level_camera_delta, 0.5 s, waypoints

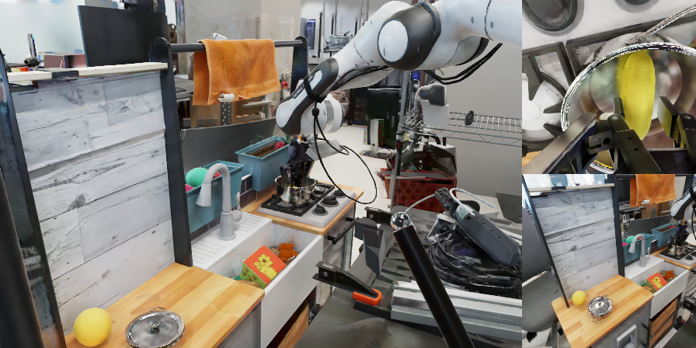R 102 462 1212, -12 99 12, -68 1 -74, 39. Camera 638, 0 32 95, 100 0 0

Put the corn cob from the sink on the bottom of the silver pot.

R508431491500500500501
